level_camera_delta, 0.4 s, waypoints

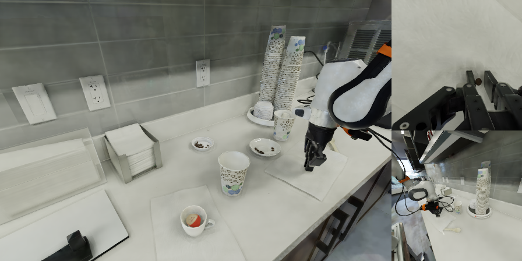R 372 432 510, 0 100 0, -23 0 -97, 19. Camera 447, -2 48 88, 100 3 0

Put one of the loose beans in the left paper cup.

R498501499500500500499
